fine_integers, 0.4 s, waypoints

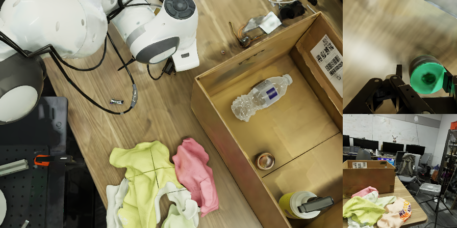R 518 433 19, 0 0 -100, 51 86 0, 50. Camera 494 0 1089, 0 25 -97, 100 -1 0
51803,43323,1899,8264,30306,61,5002

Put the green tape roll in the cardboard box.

51583,43201,2015,8259,30302,-85,1018
